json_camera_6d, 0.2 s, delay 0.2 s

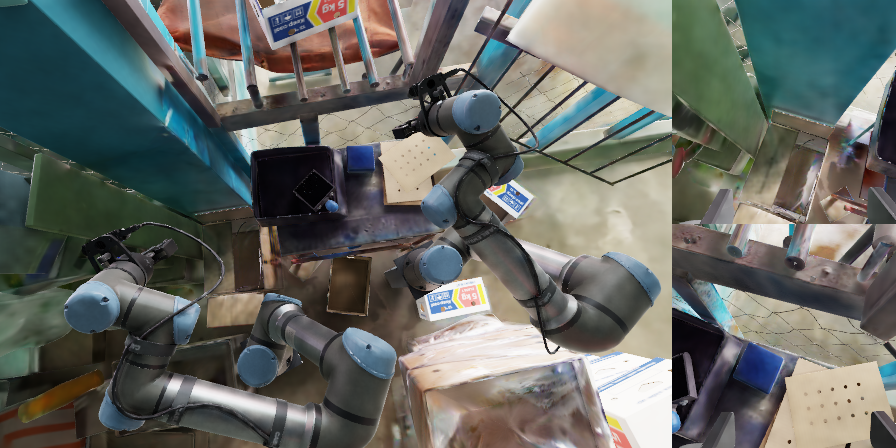R 203 -269 914, -18 -24 96, 89 -45 6, 87. L -449 66 839, -20 -25 95, 89 -45 7, 88. Camera 1886, 0 -19 -98
{"right": {"position": [0.203, -0.269, 0.914], "rotation": [-0.418, -0.861, -0.290, 0.891, -0.451, 0.055], "gripper": 0.087}, "left": {"position": [-0.449, 0.066, 0.839], "rotation": [-0.407, -0.860, -0.309, 0.891, -0.447, 0.072], "gripper": 0.088}}

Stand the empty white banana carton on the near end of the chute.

{"right": {"position": [0.203, -0.269, 0.914], "rotation": [-0.418, -0.861, -0.290, 0.891, -0.451, 0.055], "gripper": 0.087}, "left": {"position": [-0.416, 0.076, 0.889], "rotation": [-0.309, -0.928, -0.207, 0.934, -0.337, 0.118], "gripper": 0.045}}
